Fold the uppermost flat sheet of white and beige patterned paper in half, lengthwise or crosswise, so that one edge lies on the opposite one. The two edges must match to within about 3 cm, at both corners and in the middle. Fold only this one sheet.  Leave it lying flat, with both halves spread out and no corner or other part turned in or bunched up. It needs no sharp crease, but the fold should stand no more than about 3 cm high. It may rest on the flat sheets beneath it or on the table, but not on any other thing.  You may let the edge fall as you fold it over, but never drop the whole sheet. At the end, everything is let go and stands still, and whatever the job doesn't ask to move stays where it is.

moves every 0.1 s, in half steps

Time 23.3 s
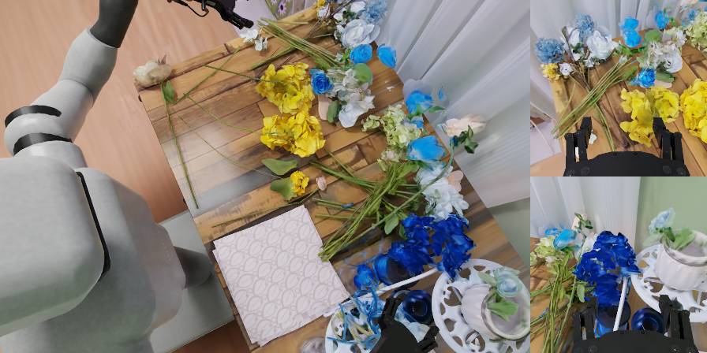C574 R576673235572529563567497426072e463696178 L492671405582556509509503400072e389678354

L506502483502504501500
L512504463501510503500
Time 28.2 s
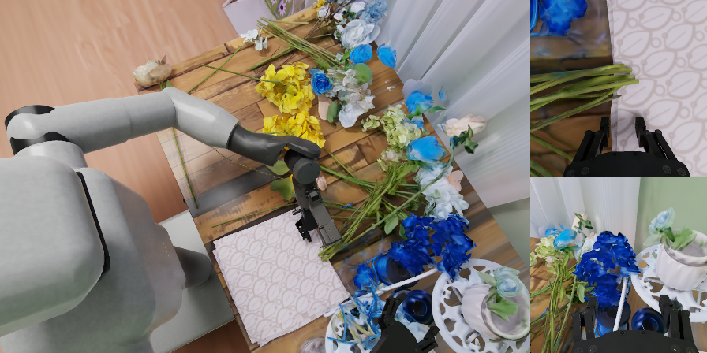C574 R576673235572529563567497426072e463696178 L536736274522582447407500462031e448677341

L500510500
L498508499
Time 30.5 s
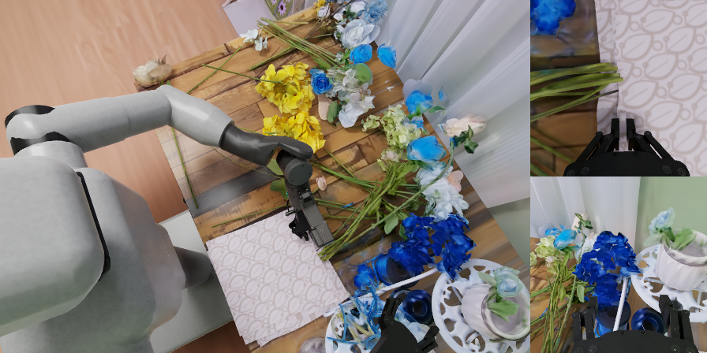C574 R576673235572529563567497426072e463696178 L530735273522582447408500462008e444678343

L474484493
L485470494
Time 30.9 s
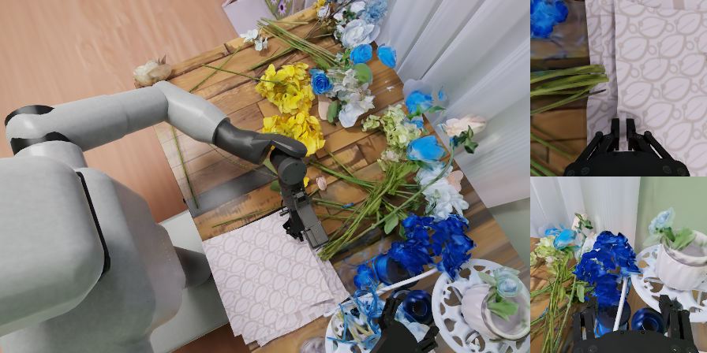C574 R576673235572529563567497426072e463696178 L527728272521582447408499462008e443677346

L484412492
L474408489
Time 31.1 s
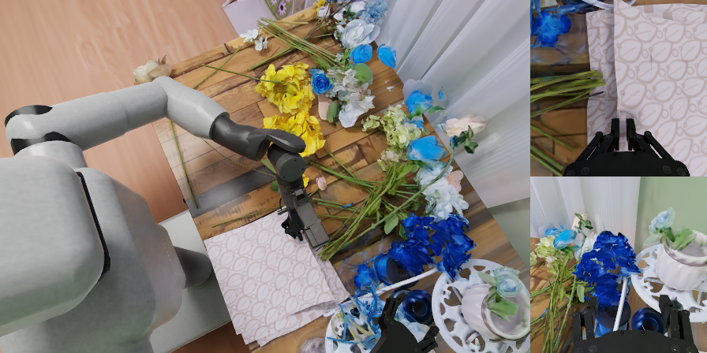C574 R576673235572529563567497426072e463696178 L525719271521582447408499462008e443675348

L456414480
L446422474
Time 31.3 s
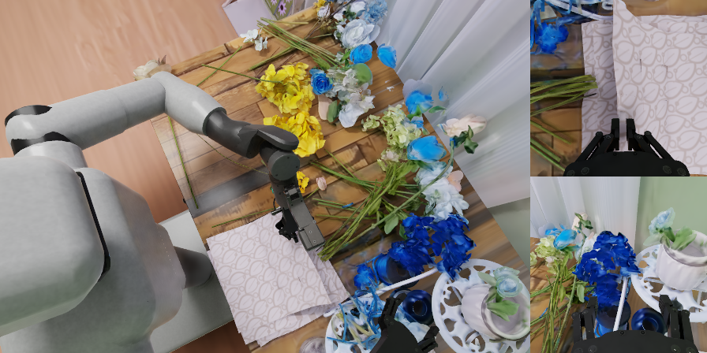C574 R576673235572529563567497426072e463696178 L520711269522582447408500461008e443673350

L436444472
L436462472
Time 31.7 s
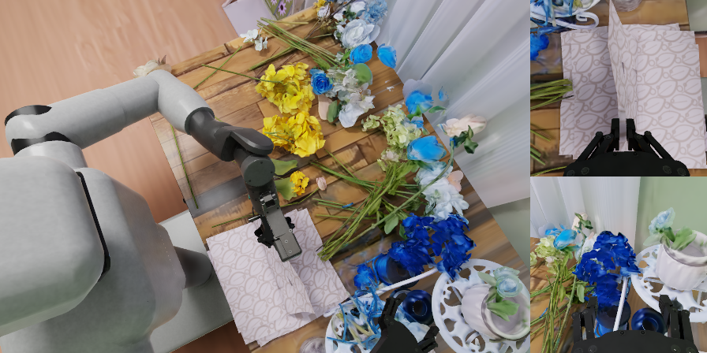C574 R576673235572529563567497426072e463696178 L508704264522582447408500462008e439674352

L439492475e485484526
L443496475e500444547
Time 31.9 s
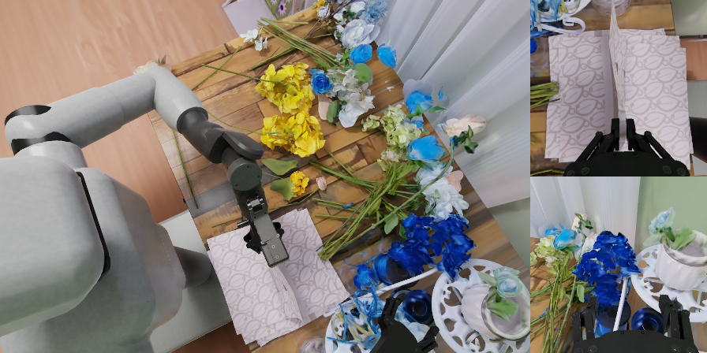C574 R576673235572529563567497426072e463696178 L502703261522581445408499462008e438672354

L467502494
L472506497505502498492
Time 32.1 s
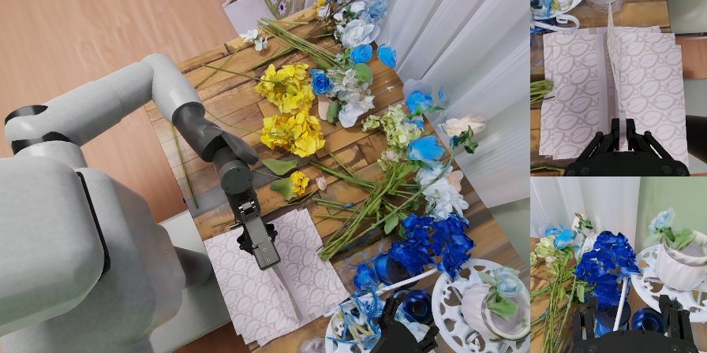C574 R576673235572529563567497426072e463696178 L499703261522582447408500462008e438668357

L470508489
L470510489
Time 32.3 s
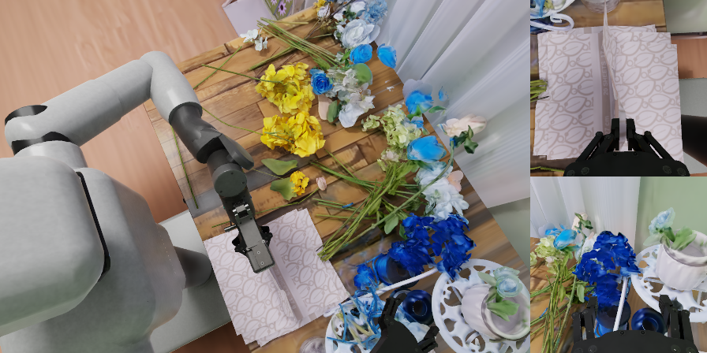C574 R576673235572529563567497426072e463696178 L497704259522582447408500462008e438667358

L475508492
L479506494
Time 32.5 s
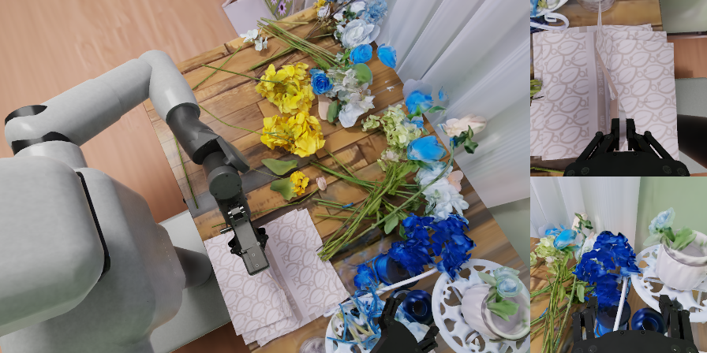C574 R576673235572529563567497426072e463696178 L494704259522582447408500462008e437667359

L482506495
L487504495
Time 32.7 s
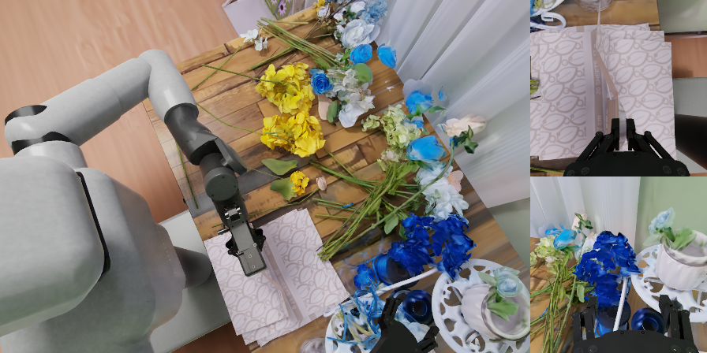C574 R576673235572529563567497426072e463696178 L493704258522582447408500462008e437667359

L487504495
L487506495
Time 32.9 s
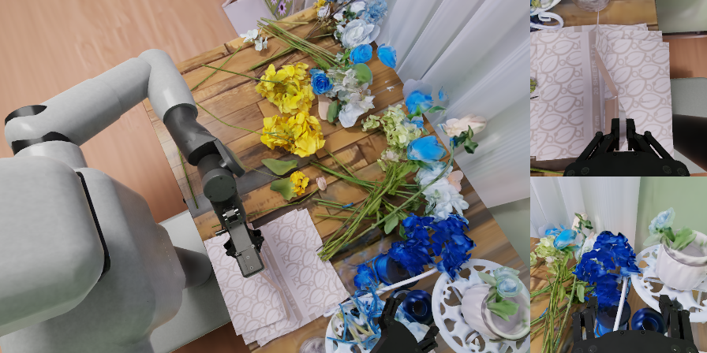C574 R576673235572529563567497426072e463696178 L492705258522582447408500462008e437666359

L487506495e503480511
L487504495e507476513
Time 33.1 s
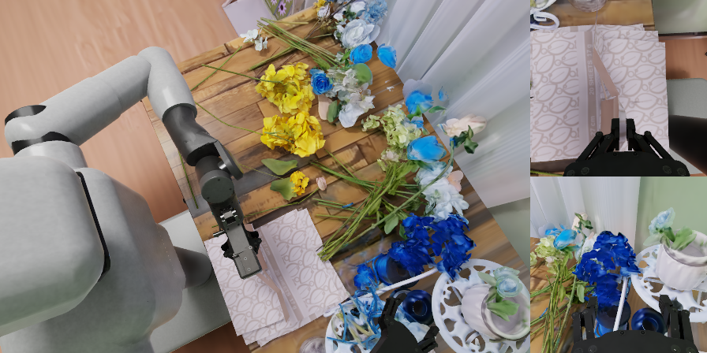C574 R576673235572529563567497426072e463696178 L491705257522582446408500462008e437665360

L496502503
hold
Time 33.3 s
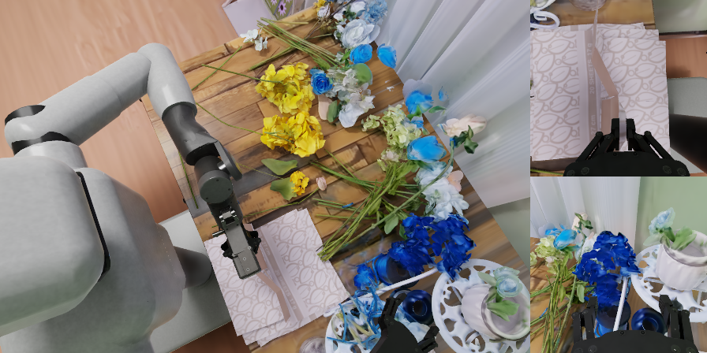C574 R576673235572529563567497426072e463696178 L491705257522582447407500462008e438664360

hold
hold
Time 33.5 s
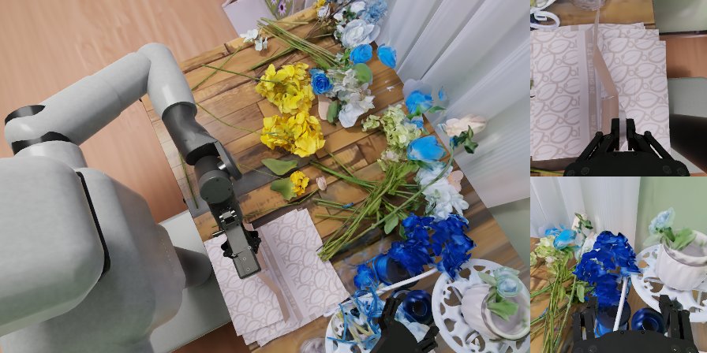C574 R576673235572529563567497426072e463696178 L491705257522582447407500462008e438664361

hold
hold
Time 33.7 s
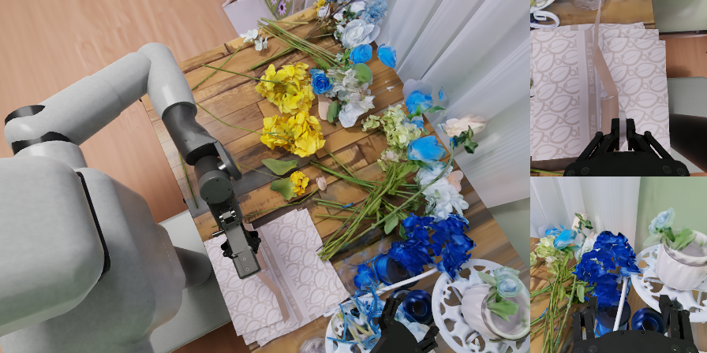C574 R576673235572529563567497426072e463696178 L491705257522582447407500462008e438664361

hold
L476510490498500504492
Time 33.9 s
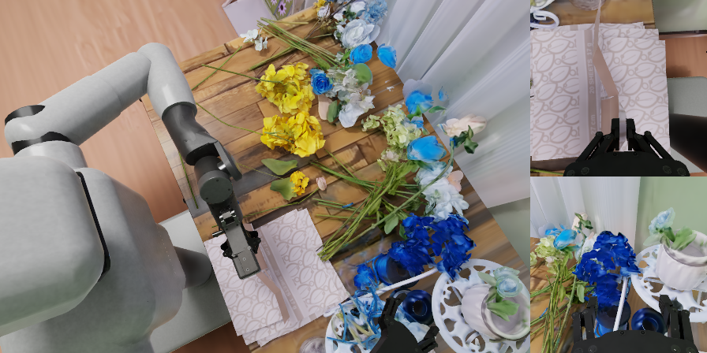C574 R576673235572529563567497426072e463696178 L490705257522582447407500462008e438664360

L454520481496502507492
L442534477496504512492
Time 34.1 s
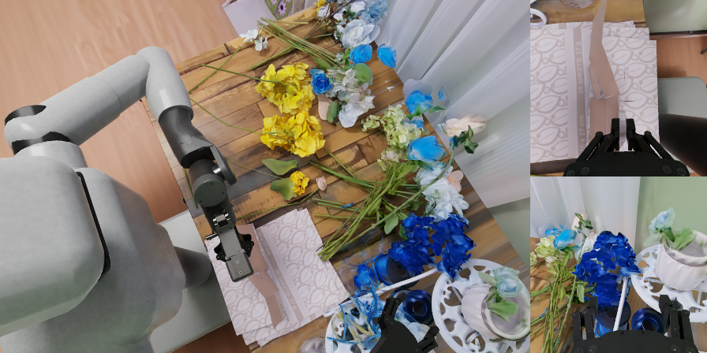C574 R576673235572529563567497426072e463696178 L485708255519582446407497463008e436666360

L442544477495502513492e488502505
L446546479495502513492e494494508
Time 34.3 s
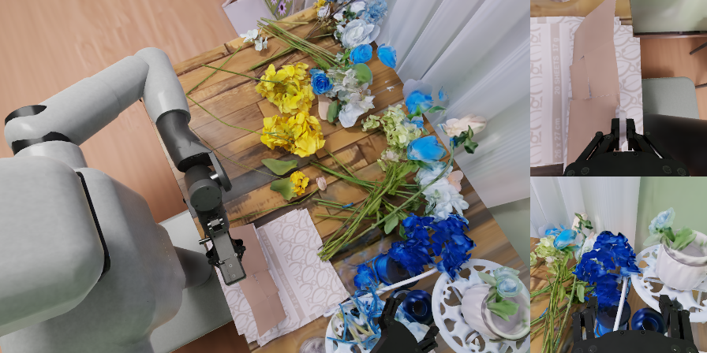C574 R576673235572529563567497426072e463696178 L479712252515581444407492464008e435667360

L457554487496504516492
L470560489494504517492
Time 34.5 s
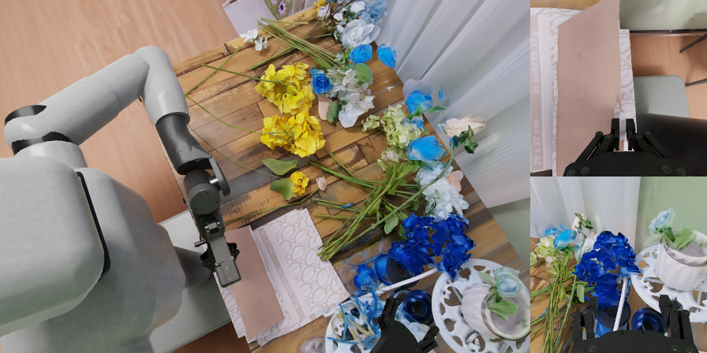C574 R576673235572529563567497426072e463696178 L475717250509581442407486466008e434666361

L476562494494502515492
L483542498498502513492
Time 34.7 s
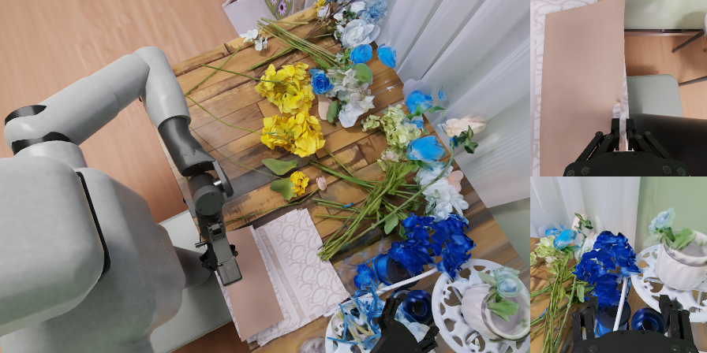C574 R576673235572529563567497426072e463696178 L473723250505580440408481467008e434666361

L490536497500502509492e513490500
L497532496497502505492e516488499
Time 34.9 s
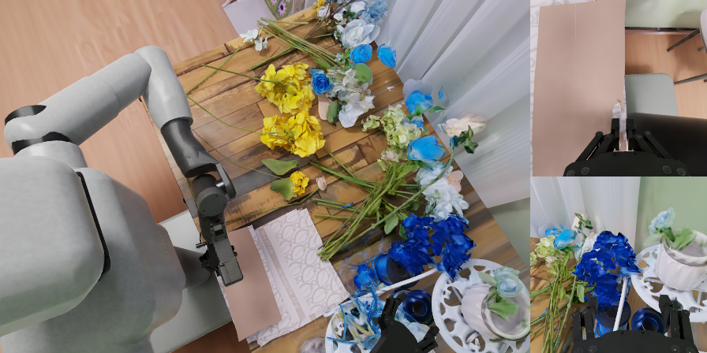C574 R576673235572529563567497426072e463696178 L472726250502580440408478468008e435666361

L497532501499502506492
L498526499
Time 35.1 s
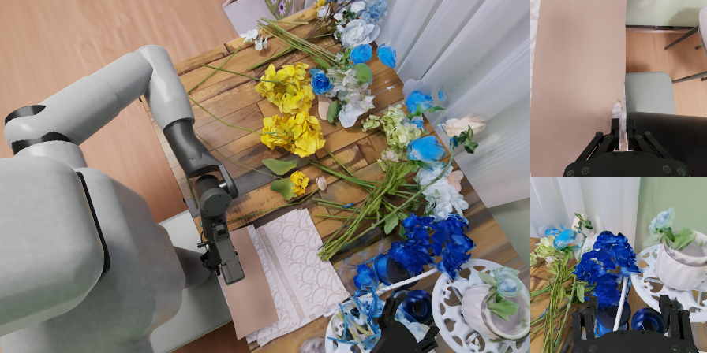C574 R576673235572529563567497426072e463696178 L472729250500580439408476468008e436665361

L499522497498500504492
L497512496
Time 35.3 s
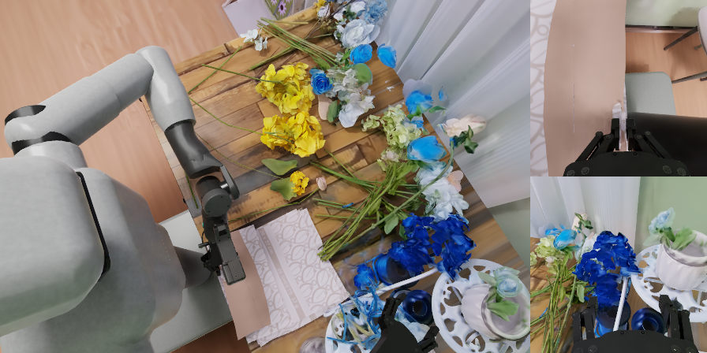C574 R576673235572529563567497426072e463696178 L472731250499579439409475468008e436666360

L500512500
L501512498
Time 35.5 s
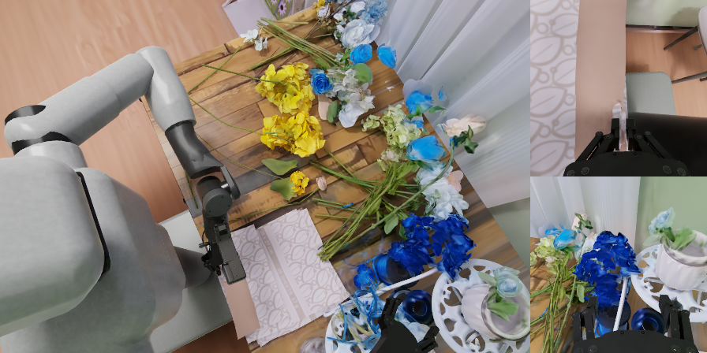C574 R576673235572529563567497426072e463696178 L472732250499579439409475468008e436666360

L499512497499500502492e512494499
L497510496498502504492e513494497
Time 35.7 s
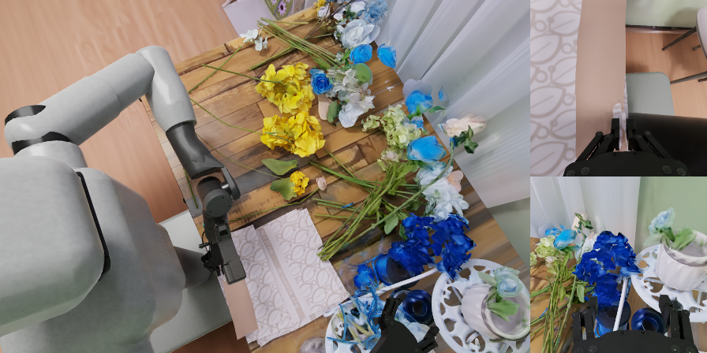C574 R576673235572529563567497426072e463696178 L471733249498579438409473469008e436665360

L503512499
L503510499
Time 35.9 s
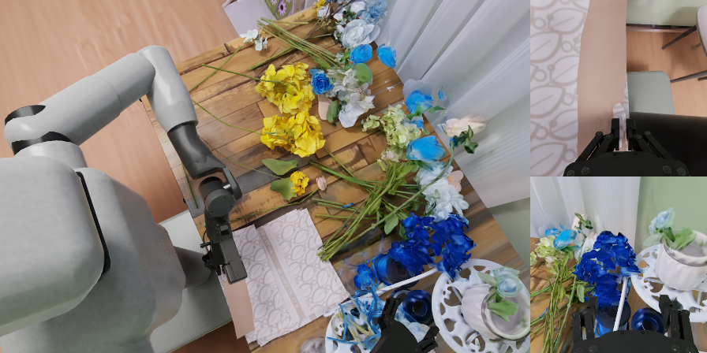C574 R576673235572529563567497426072e463696178 L472734250498579438409473469008e437665360

L501506498
hold
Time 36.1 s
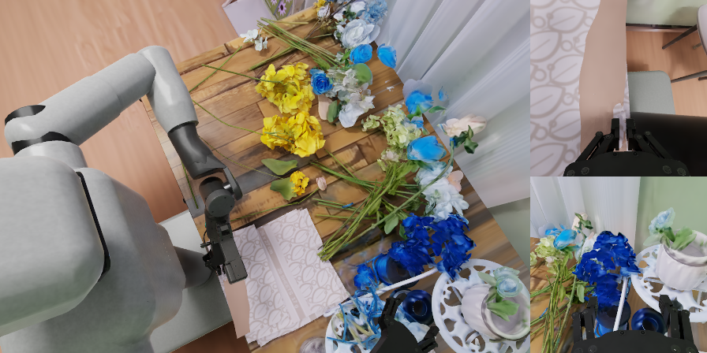C574 R576673235572529563567497426072e463696178 L472734250498579438409473469008e437665360

hold
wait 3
L499500497500500500514
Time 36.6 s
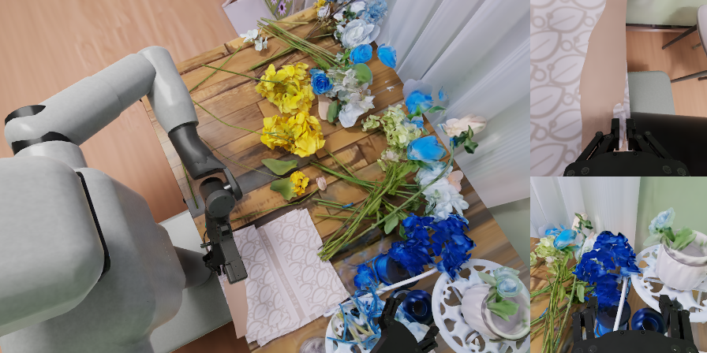C574 R576673235572529563567497426072e463696178 L471734250497579438409473469009e437665360

L501500498500500500514
L500500500500500500512
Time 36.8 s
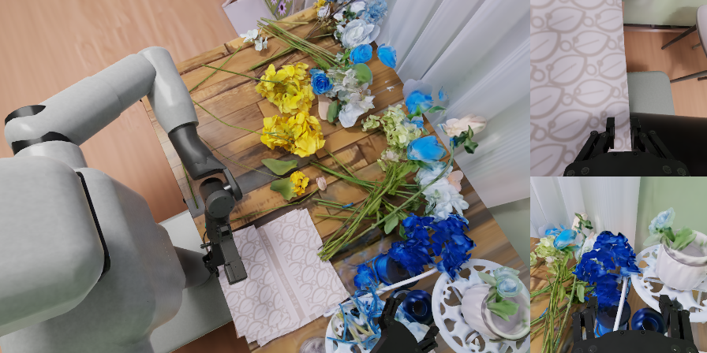C574 R576673235572529563567497426072e463696178 L471735249497579438409473469020e437665360

hold
hold
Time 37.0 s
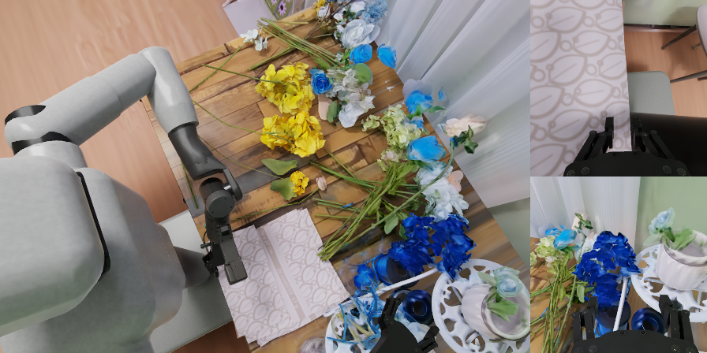C574 R576673235572529563567497426072e463696178 L471735249497579438409473469021e437665360

hold
hold
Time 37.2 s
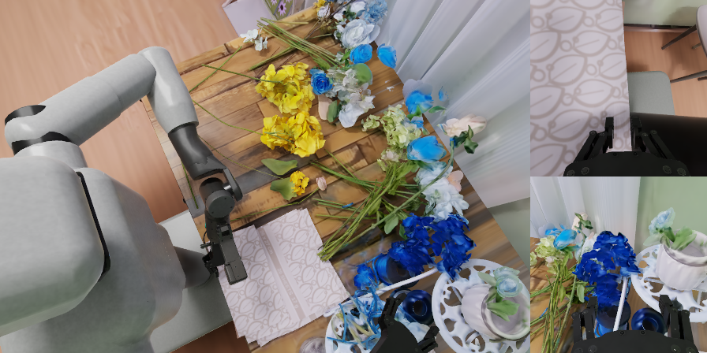C574 R576673235572529563567497426072e463696178 L471735249497579438409473469021e437665360

L501486507500500500505
L499474515500500500505
